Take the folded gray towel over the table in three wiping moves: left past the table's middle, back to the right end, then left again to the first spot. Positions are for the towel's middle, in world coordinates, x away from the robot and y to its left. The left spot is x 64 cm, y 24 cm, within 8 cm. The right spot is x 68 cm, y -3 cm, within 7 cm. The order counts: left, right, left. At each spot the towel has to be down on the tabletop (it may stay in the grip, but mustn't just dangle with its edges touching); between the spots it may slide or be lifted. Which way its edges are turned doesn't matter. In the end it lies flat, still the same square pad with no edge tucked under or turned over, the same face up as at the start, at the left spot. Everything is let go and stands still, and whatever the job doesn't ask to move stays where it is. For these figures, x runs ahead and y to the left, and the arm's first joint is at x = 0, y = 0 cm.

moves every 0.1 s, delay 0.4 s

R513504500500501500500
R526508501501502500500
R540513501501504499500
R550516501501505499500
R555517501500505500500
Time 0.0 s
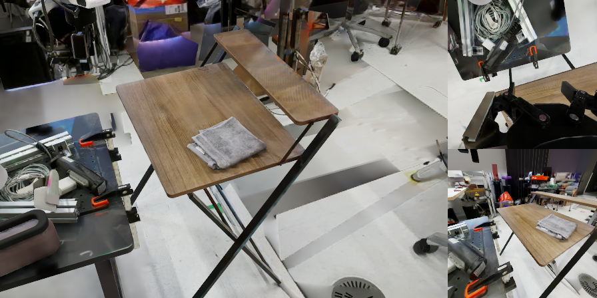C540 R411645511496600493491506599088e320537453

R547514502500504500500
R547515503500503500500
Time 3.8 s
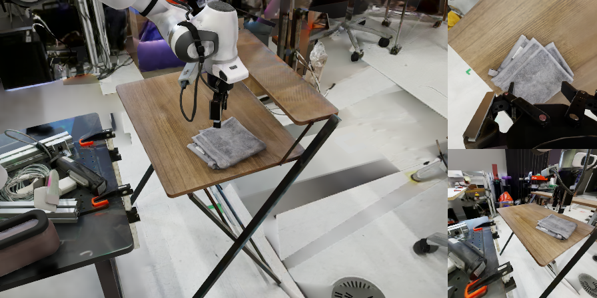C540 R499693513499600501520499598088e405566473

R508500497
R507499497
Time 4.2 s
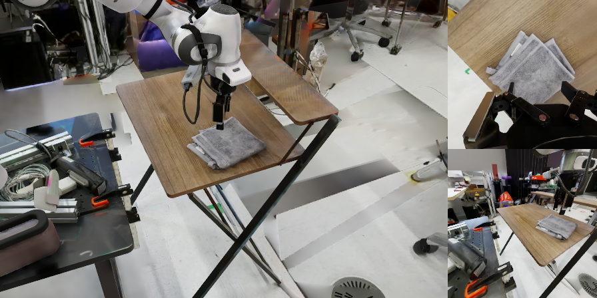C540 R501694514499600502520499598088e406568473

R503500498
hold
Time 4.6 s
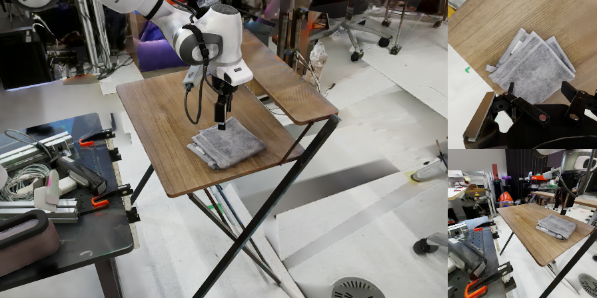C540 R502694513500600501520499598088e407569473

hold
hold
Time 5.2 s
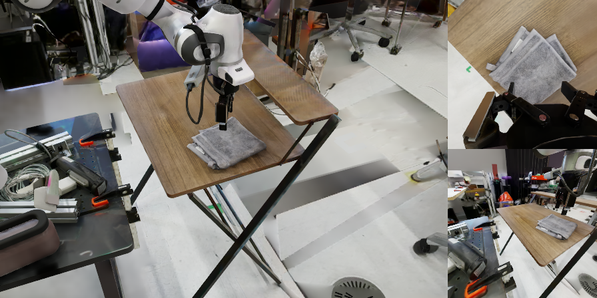C540 R503695513500600500520500598088e407570474

R504528491
R504528492
R507537492
R509542494
R510535496502499498500
R509532498502499497500
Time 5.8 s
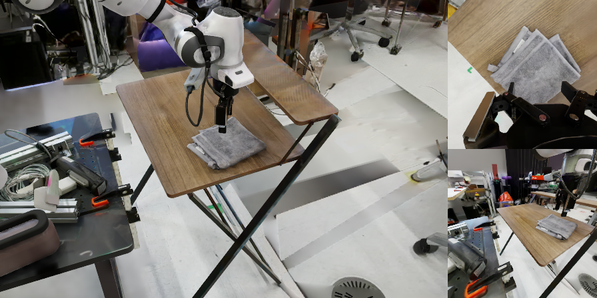C540 R502699510498600499521502598088e408571474

R509528500502499497500
R509521502502498497500
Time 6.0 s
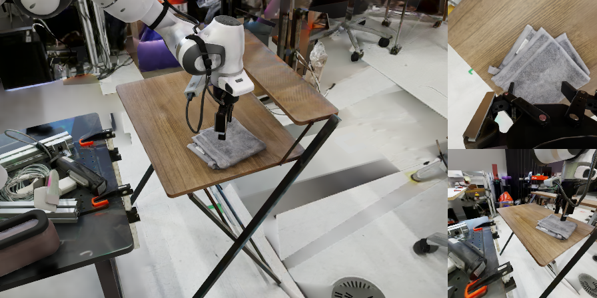C540 R502704509498600498521502598088e410574474

R508515502502498498500
R504509509502498498500
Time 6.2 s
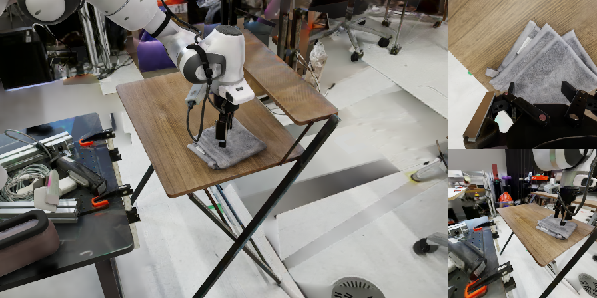C540 R502709508497600498522502598088e412577474

R500505516502499497500
R492504528502499498500
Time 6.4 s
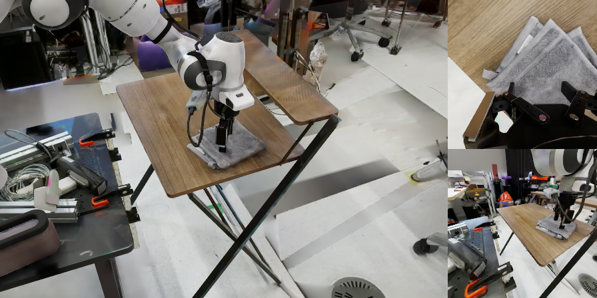C540 R502713508498600498522502598088e413579474

R484504539502499498500
R479505546
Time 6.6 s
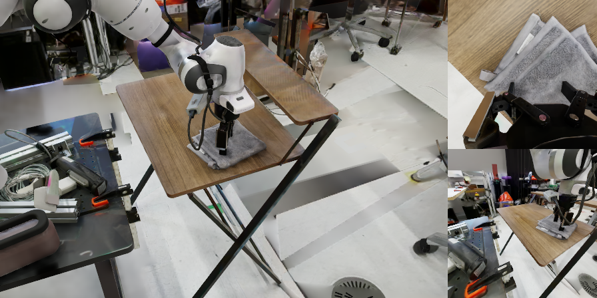C540 R503714508498600498521502598088e413580475

R482505536
R481505534
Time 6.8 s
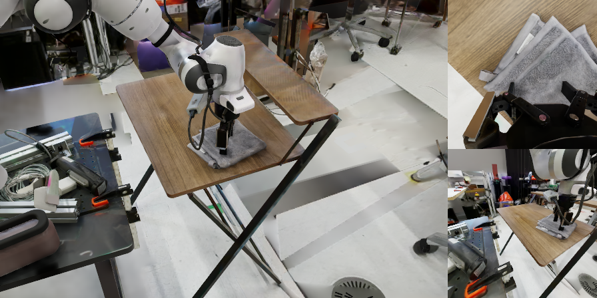C540 R502714510498600498521502598088e413580476

R480504533
R477504536
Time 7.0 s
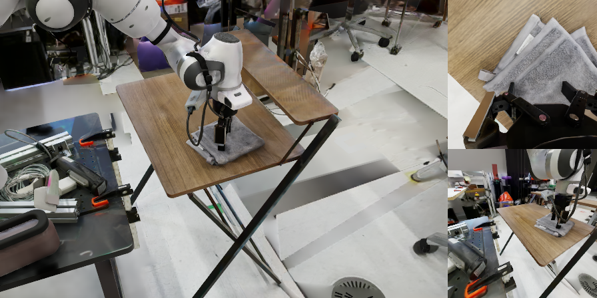C540 R500714517498600498520502598088e412580478

R480504529
R478503532
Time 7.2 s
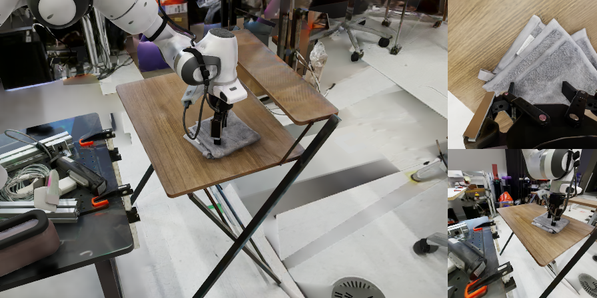C540 R497714523498600498520502598088e412580481

R476503533
R474503538
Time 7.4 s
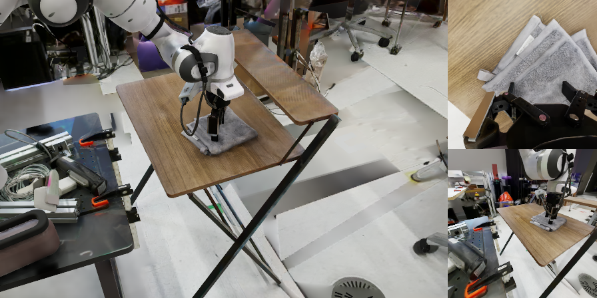C540 R495715527498600498520502598088e411580483

R478503529
R477503531
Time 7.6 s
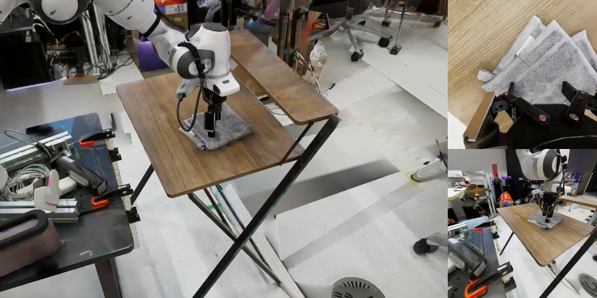C540 R493715531498600498520502598088e410580485

R476503532
R474503537
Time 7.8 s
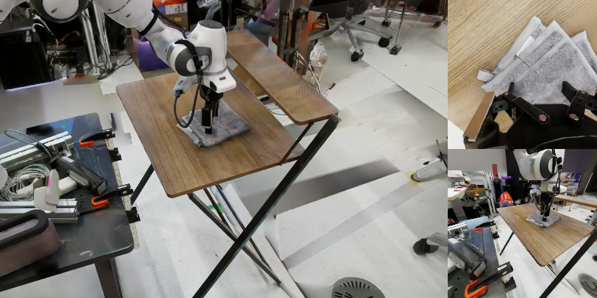C540 R491715536498600498520502598088e409580487

R479503529
R478503532
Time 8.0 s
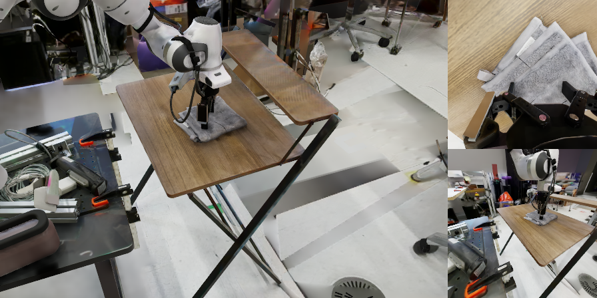C540 R487715543498600498520502598088e408580490

R479504533
R478504538
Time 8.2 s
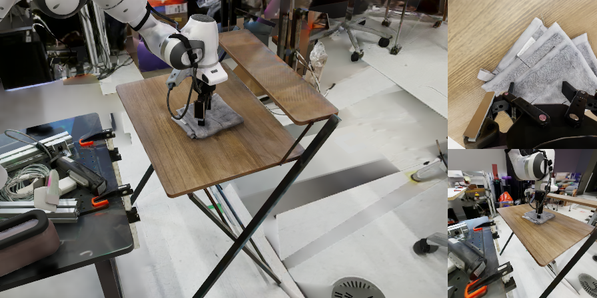C540 R484715548499600498520502598088e406580492

R483504530
R486504527
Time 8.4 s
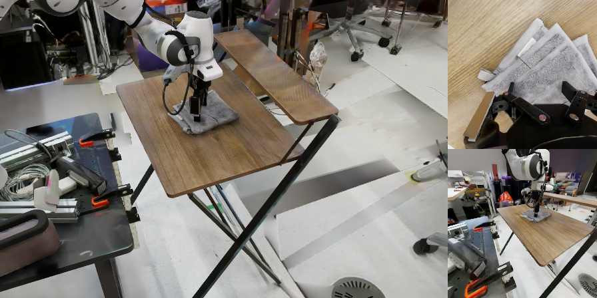C540 R480715553499600498520502598088e405580494

R490504522
R498504508
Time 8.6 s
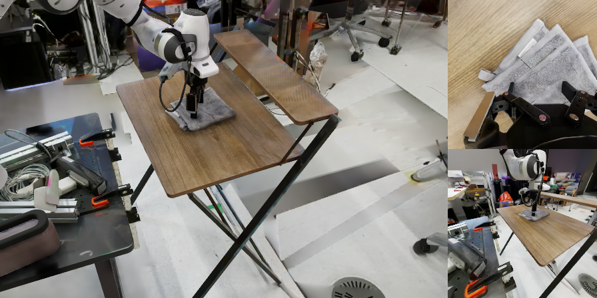C540 R477715558499600498520502598088e404580497

R505504496
R513504479
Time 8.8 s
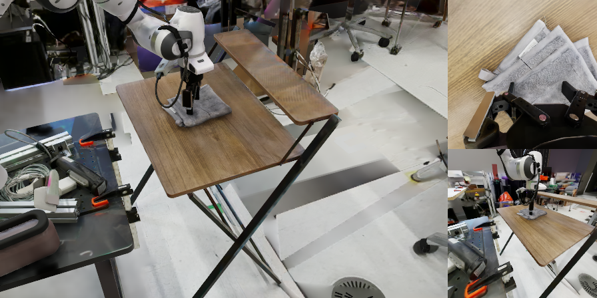C540 R474715562499600498520502598088e403581499

R519504467
R523504458
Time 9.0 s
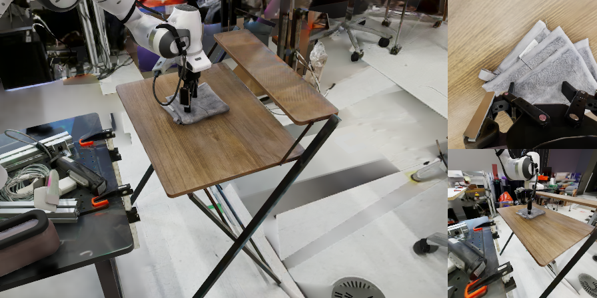C540 R473715565499600499520502598088e402581499

R523504453
R521503451502498500500
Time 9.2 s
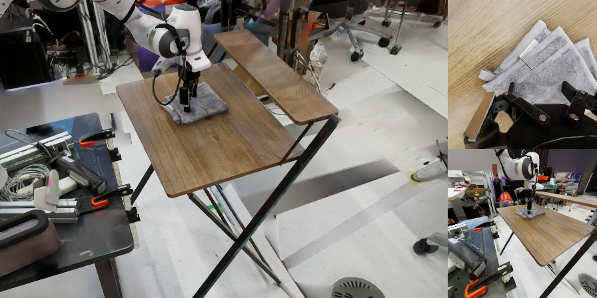C540 R473715564499600498520502598088e402581499

R518503452502498499500
R516502452502497499500
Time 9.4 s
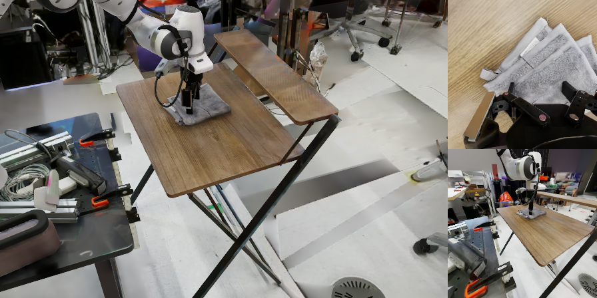C540 R478715558499600498522502598088e404581497

R515502451502497500500
R514501451502497500500
